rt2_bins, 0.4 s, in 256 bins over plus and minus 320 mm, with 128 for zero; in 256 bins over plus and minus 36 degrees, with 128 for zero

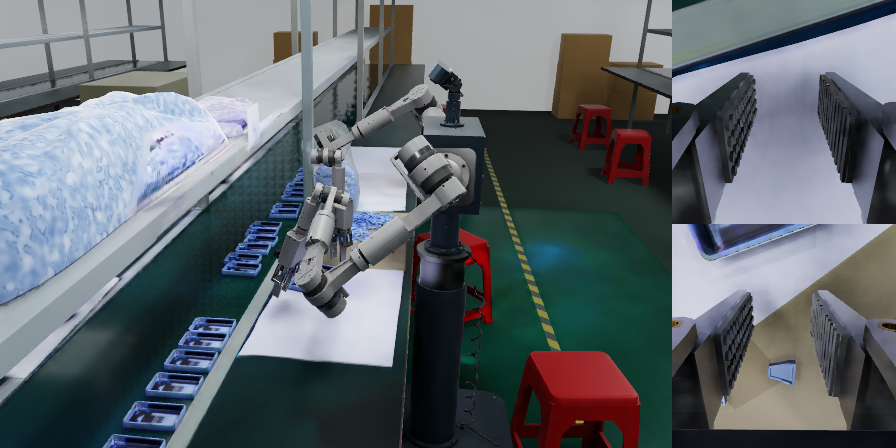R 287 -77 44, 0 0 -100, 80 -60 0, 30. L 410 220 59, 35 -11 -93, -31 -95 0, 32. Camera 36 1767 831, 13 -93 -34, -99 -14 0

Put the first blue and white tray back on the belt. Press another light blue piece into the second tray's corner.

0 117 113 128 128 128 117 154 128 128 128 128 128 128 149
